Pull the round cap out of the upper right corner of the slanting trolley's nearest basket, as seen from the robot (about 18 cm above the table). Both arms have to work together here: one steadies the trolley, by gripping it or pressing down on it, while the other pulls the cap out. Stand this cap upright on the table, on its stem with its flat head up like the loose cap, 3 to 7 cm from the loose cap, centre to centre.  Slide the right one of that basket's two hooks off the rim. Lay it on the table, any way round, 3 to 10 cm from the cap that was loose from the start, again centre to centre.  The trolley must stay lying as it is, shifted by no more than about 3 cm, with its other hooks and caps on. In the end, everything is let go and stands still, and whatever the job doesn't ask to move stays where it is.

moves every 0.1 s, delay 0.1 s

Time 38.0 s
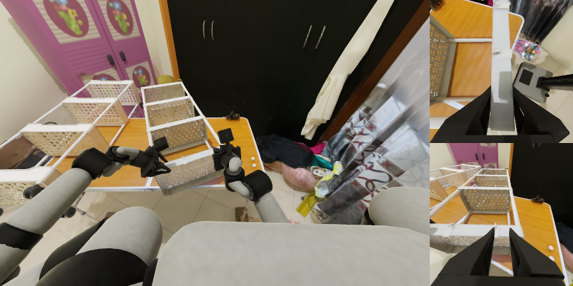C544 R501605351462534586592501540028e561610242 L454619336559577525539500408035e412573236

R498499500e490500495
R495499499
R496498500e500498503 Le500499499
R498498500
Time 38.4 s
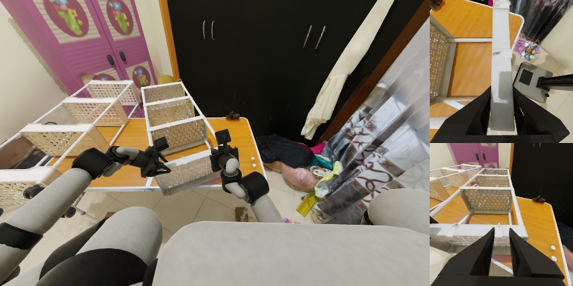C544 R499606350463534587592501539028e559610241 L454619336559577525539500408035e412573236

R496498500
R495498500
R499498501
R501495503
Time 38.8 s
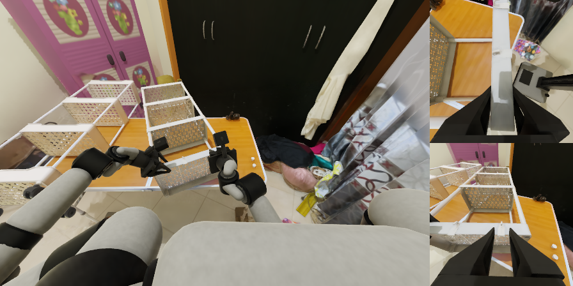C544 R498607350463535586592501539028e558610241 L454619336559577525539500408035e412573236

R500495503
R500495503
R500495502
R500496502
R500497501
R501497501
